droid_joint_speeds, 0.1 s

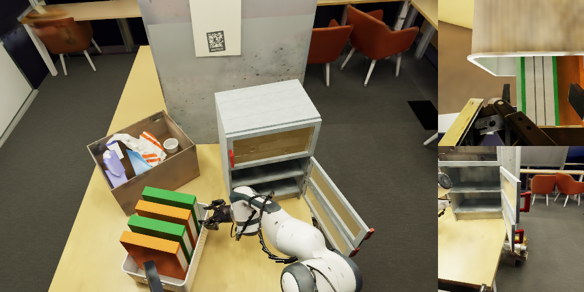R joints -6 42 33 -100 77 145 -129, 644 415 203, 16 89 -43, -98 19 1, 67. Camera 5 207 1389, 66 10 -74, 7 -99 -7

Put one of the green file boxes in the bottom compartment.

[0.14, 0.07, -0.02, 0.14, -0.01, 0.06, 0.07, 0.25]
